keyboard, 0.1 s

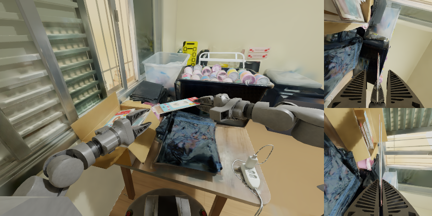R 171 311 588, -56 27 78, -17 -96 21, 6. L -70 334 491, 57 8 82, -17 -96 22, 56. Base. Camera 649, 0 50 86, 100 0 0

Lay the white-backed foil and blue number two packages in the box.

R> x3 L> d21 f1 w10 e2 l1
